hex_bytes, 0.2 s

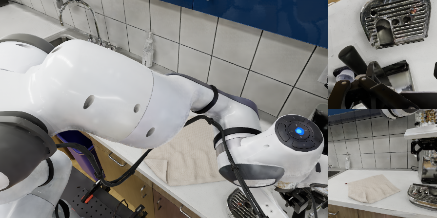R 311 606 269, 28 95 14, -50 2 86, 88. Camera 832, 0 72 70, 100 0 0

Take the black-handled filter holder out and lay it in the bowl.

7C07117C276C7CD65D009
